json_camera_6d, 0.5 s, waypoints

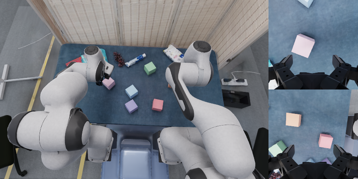R 263 -52 875, 0 36 93, -3 93 -36, 85. L -212 -75 1030, 0 37 93, -34 87 -35, 85. Camera 1123, 0 -36 -93
{"right": {"position": [0.263, -0.052, 0.875], "rotation": [1.000, 0.028, -0.009, -0.030, 0.934, -0.355], "gripper": 0.085}, "left": {"position": [-0.212, -0.075, 1.030], "rotation": [0.941, 0.315, -0.122, -0.338, 0.874, -0.349], "gripper": 0.085}}

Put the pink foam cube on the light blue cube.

{"right": {"position": [0.263, -0.052, 0.875], "rotation": [1.000, 0.028, -0.009, -0.030, 0.934, -0.355], "gripper": 0.085}, "left": {"position": [-0.205, -0.069, 1.146], "rotation": [0.739, 0.630, -0.238, -0.674, 0.687, -0.272], "gripper": 0.085}}
